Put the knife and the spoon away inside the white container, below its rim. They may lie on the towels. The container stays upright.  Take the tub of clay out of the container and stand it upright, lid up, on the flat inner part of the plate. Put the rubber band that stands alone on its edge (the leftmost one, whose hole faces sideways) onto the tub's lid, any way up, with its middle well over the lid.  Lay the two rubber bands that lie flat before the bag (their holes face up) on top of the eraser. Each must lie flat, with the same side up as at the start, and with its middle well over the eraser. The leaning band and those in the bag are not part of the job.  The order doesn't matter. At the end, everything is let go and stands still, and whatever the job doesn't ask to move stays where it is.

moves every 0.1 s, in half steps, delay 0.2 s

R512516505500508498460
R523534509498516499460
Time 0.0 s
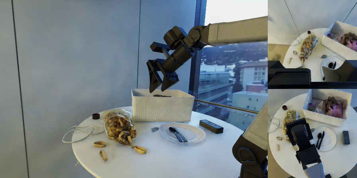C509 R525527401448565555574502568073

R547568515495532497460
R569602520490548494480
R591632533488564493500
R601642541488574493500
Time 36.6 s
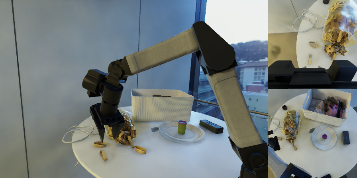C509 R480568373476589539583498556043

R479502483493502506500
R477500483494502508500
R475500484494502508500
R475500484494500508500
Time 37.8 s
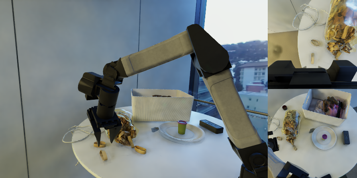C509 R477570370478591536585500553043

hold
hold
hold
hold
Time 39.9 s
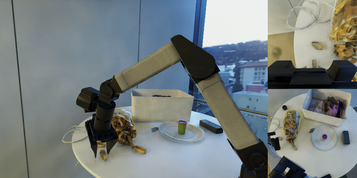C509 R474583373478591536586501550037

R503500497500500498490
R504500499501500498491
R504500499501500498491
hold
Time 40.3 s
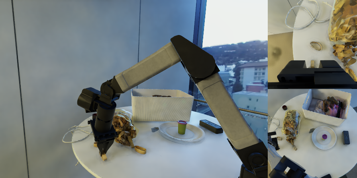C509 R474583374478591536587501550009

R508480500
R513460501
R549438513
R582416521
R624400541
R642392555503500505491
R648404566502498508491
R649420570501496506491
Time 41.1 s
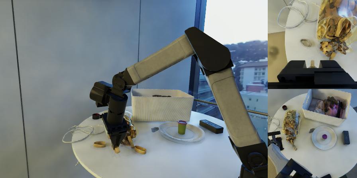C509 R489576377482592536588498548009

R647436575501494504491
R646446579503490503491
R641452584503488503491
R640456589503486503491
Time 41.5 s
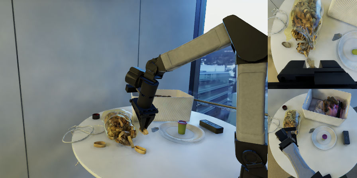C509 R515565391483591538590499543009

R635460594503484503491
R633466594502482501491
R620470592502480501491
R606468595505480503491
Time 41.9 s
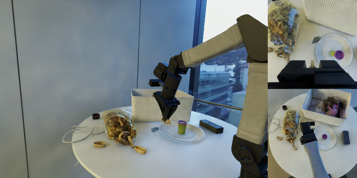C509 R541561407485591538592499539009

R580482587507480504491
R564498573505482505491
R534516547505482503491
R512524538507484504491
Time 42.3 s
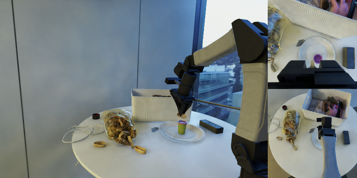C509 R559559420485592537592499539009

R493518531512486505491
R492518525512490505491
R490512517509494504491
R492502517507496504491
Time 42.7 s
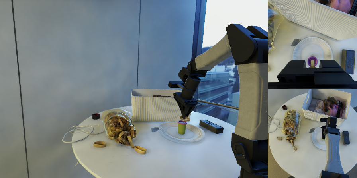C509 R565565425483592535590500544009

R492494518507496504491
R492492517507496504491
R494492516507496502491
R494492516507496502491
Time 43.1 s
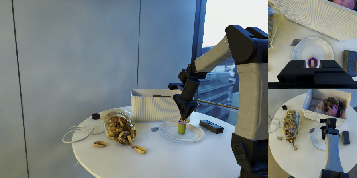C509 R565566425482592535589500545009

R495492514507498502491
R495492512
R498494507
R499494504
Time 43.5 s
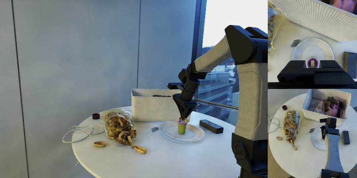C509 R564566426481591536589500546009

R499496502
R500496502
R500496502
R500496502
R500496502
R500496502
R500496502
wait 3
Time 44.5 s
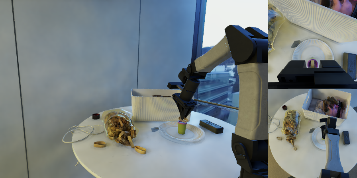C509 R564566427481591537589500546009

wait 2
R500498498500500500524
R500498498500500500524
R500498498500500500522
hold
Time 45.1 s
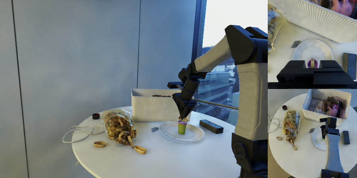C509 R564566427480591538589500546009

R500476498
R499454496
R487436483500490500500
R478430462502482500500
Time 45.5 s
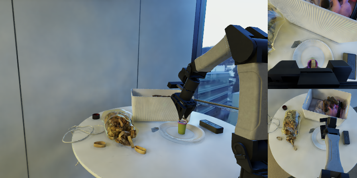C509 R564564427480591538589500546032

R449450422500466500525
R422474394500454502525
R389510371499446502515
R378542358494448501500
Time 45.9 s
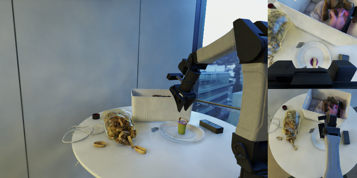C509 R562555426478589541586498550042

R371558365494454501500
R369558380499460504500
R376552401504470507500
R384548416506478509500
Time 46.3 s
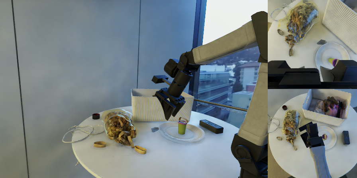C509 R539558402465589529563500578058

R404544438506486509500
R418544454506492507500
R446546474
R468550487502502500500
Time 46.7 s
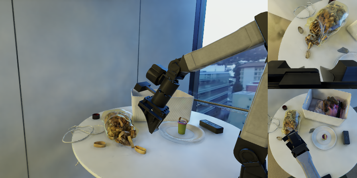C509 R520564386456587522546501589058

R488540495501506498500
R498530499501506498500
R502524500501506496500
R505522497499504496500
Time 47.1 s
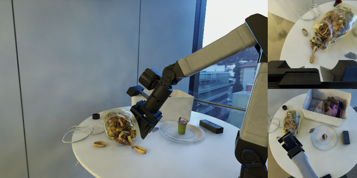C509 R514568384454586523545501589058

R509524494499504494500
R509524494499502494500
R509522494499502494500
R507516496
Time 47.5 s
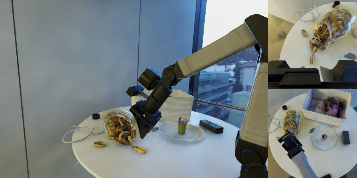C509 R513568384453585524546500589058

R502506500
hold
hold
hold
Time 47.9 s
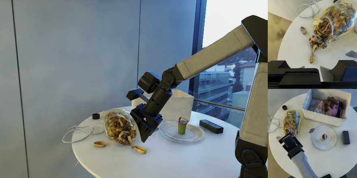C509 R514571383456586524547500588058

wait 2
R492514502498506500500
R485526506498514500500
R479542507498518500500
R476548510500522500500
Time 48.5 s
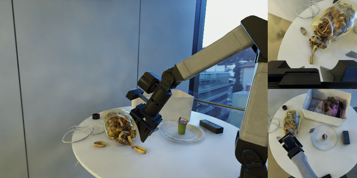C509 R514571384456586524548500588058

R480544511500520502500
R481536515503516503500
R485526514503510503500
R485522514503506503500
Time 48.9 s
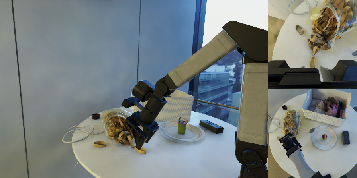C509 R511579384459588526554500584058

R490514509
R493506506
R497500503
hold
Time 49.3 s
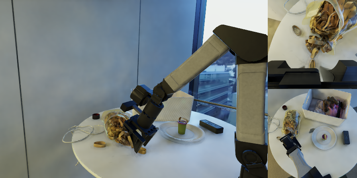C509 R509583386460587528558500582058

hold
hold
R500500500500500500460
R500502500500500500460
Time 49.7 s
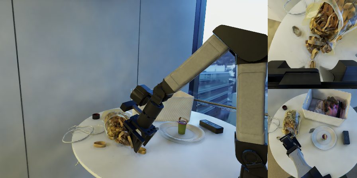C509 R509583386459587529558500582058

R500500500500500500464
R502500500500500500485
R502502500500500500490
R502502500500500500491
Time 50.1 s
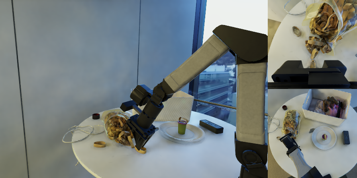C509 R509583386459587529558500582018

R502500500500500500491
R506480500500502500490
R511462503500504500490
R541436515500516502490
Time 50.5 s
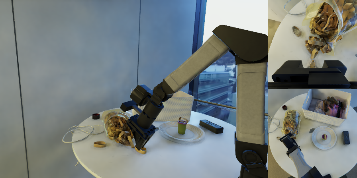C509 R509583386459587529558500582018

R567410529500528502490
R601392549503546505490
R628392559503556503490
R647404560500562502490
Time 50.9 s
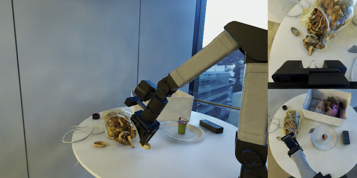C509 R515576388461586532564501577018

R656414556498564500490
R658426555498564500490
R656432556498564500490
R655442558498564500490
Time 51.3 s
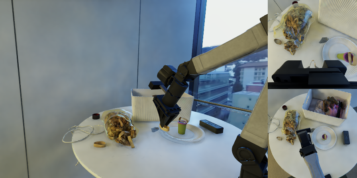C509 R534564398470585544584502555018

R654448562498564500490
R649460570498562500490
R645472577498562500490
R636494590496560501490
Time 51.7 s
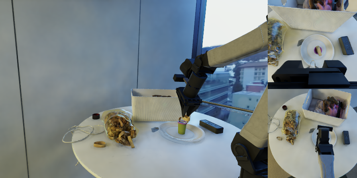C509 R563556411490584553599502515018

R632504597498560500490
R622514610500558500490
R616518624504556499490
R602524629506552499490
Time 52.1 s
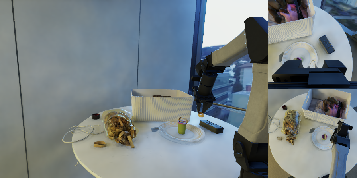C509 R586557425508587549598501481018

R593528625506550499490
R575532601506540499490
R562536581505534497490
R541534549505524497490
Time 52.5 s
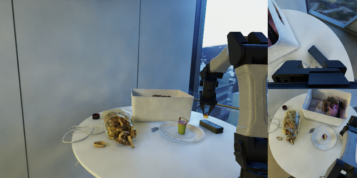C509 R600564441520588543591500458018

R529530534506516499490
R520520522506510499490
R517516518508506498490
R515510511506504499490
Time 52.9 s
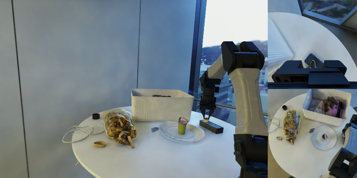C509 R606573450526588540585499447018

R514508505
R511506501
R513504501
R511504501
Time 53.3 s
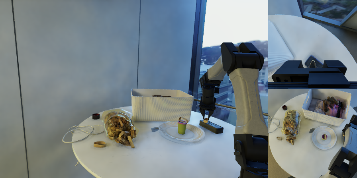C509 R606574452527587542584500446018

R512504499
R510504498
R506502499
hold
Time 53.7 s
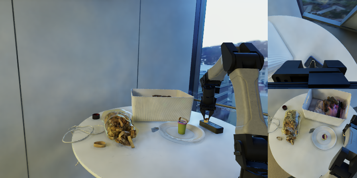C509 R607575452527587542584500445018

hold
hold
R498500500500500500516
R498500500500500500516
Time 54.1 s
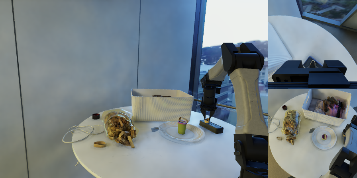C509 R608575452527587542583500445018

R498500500500500500514
R498498500
R497480497
R494460493500498500500
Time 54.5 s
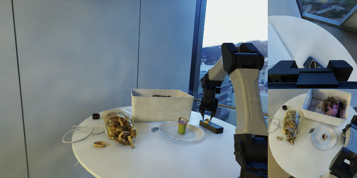C509 R608575452528587542583500445034

R475438467500488502524
R457416445502478501524
R425396414507460502515
R394390390507446504500
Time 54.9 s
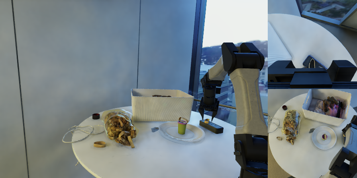C509 R608575450527588540583499445042

R363406388505432505500
R349424390501426506500
R339444400497422505500
R334456404495420503500
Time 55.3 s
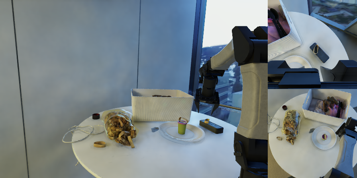C509 R596560436519586548592501461058

R331462410494420501500
R330466413494422500500
R332470414494422500500
R335468420496424499500
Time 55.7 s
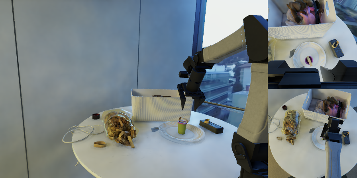C509 R569553424499586552600502500058

R336462430498424499500
R332462439500424500500
R331474443500422498500
R334486439497422497500
